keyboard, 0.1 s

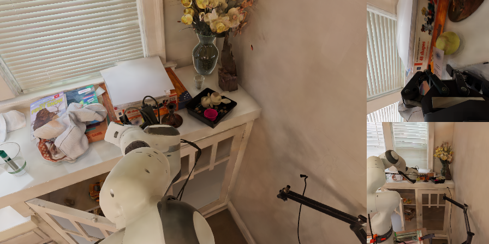R -217 702 635, -29 56 78, 38 81 -44, 54. Camera 749, 0 72 69, 100 0 0

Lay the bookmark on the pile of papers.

-
